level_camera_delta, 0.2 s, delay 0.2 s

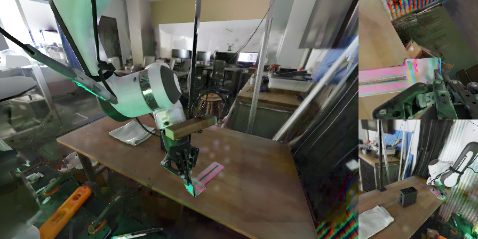R 34 354 299, 28 87 -41, -82 0 -58, 4. Camera 435, 1 45 89, 100 -3 0

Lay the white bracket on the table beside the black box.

R558523550500455500496
